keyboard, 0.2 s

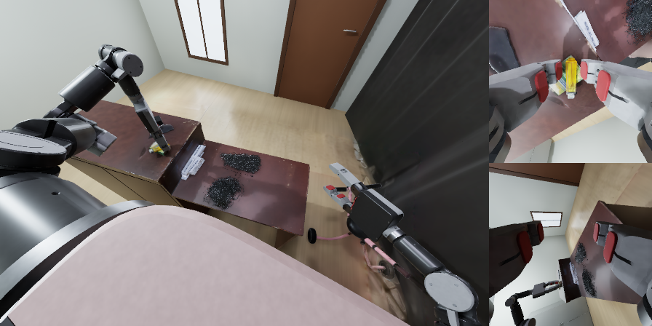R 380 605 346, -25 34 90, 8 94 -33, 106. L -414 632 550, -1 100 0, 49 0 -87, 44. Base. Head 28 55. Camera 834, 0 82 57, 100 0 0

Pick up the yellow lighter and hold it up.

L> f3 s1 k1 x13
